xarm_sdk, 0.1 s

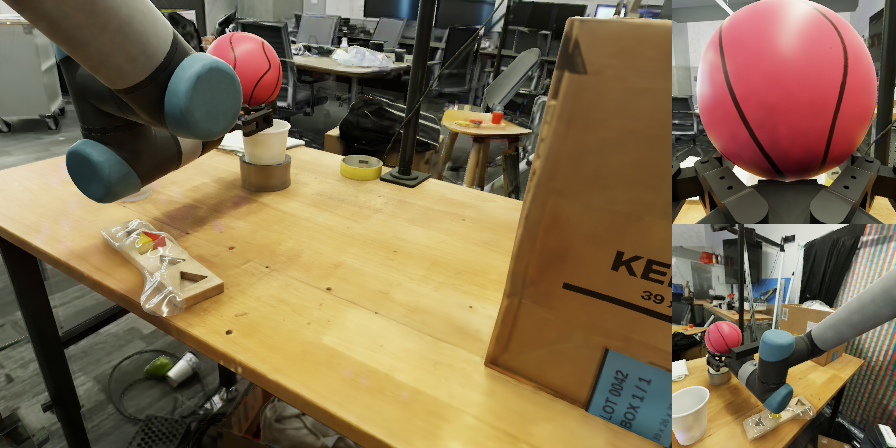R 657 155 152, 98 13 12, 13 -99 0, 85. Camera 115 -371 312, 76 48 -44, 56 -83 6
arm.set_servo_cartesian([656.9, 155.1, 151.9, 0.5, -83.3, -172.8])
arm.set_gripper_position(847)

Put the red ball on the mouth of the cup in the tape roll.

arm.set_servo_cartesian([669.7, 156.6, 133.8, 1.1, -89.4, -173.4])
arm.set_gripper_position(848)
